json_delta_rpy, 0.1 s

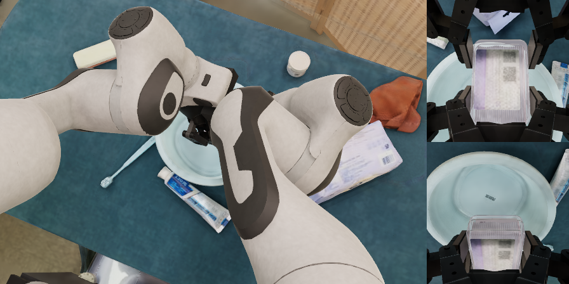R 500 -29 199, 0 42 -91, -100 0 0, 57. L 500 18 193, 0 -42 -91, -100 -1 1, 57. Camera 234 -77 1030, 26 11 -96, 38 -93 0

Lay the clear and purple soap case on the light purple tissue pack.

{"right": {"grip": 0.19}, "left": {"position": {"x": -0.6, "y": 0.0, "z": 0.0}, "grip": 0.19}}
